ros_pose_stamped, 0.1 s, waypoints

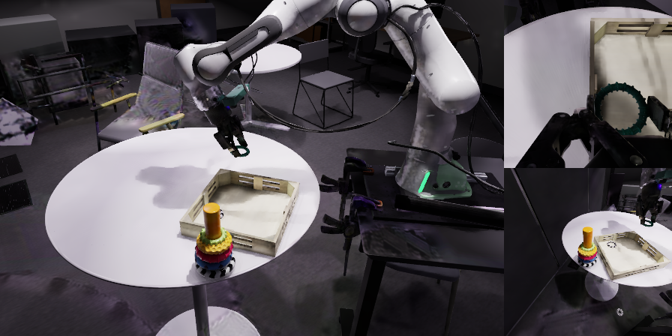R 574 33 159, -51 10 -86, 19 98 0, 64. Camera 405 1069 741, 11 -84 -53, -99 -13 0
pose: {position: {x: 0.5740, y: 0.0334, z: 0.1592}, orientation: {x: -0.094, y: -0.959, z: -0.026, w: 0.267}}
gripper: {position: 0.0636}

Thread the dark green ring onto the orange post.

pose: {position: {x: 0.5759, y: 0.1182, z: 0.1920}, orientation: {x: -0.180, y: -0.944, z: -0.054, w: 0.273}}
gripper: {position: 0.0449}
